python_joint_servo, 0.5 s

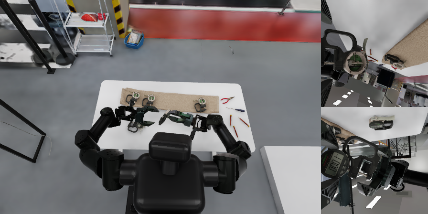R joints -30 -35 40 -69 65 -55 -26, 456 -16 157, 27 96 2, 4 -3 100, 55. L joints -40 44 -51 -71 162 62 27, 425 46 161, 5 -94 -34, 40 -29 87, 96. Camera -153 37 1304, 50 0 -86, 2 -100 1
right.servo_j([-0.525, -0.609, 0.693, -1.205, 1.138, -0.969, -0.456])
right.gripper.move(0.055)
left.servo_j([-0.701, 0.767, -0.889, -1.241, 2.822, 1.080, 0.476])
left.gripper.move(0.096)

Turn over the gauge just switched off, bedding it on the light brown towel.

right.servo_j([-0.525, -0.609, 0.692, -1.206, 1.138, -0.969, -0.456])
right.gripper.move(0.015)
left.servo_j([-0.676, 0.689, -0.860, -1.200, 2.671, 1.092, 0.346])
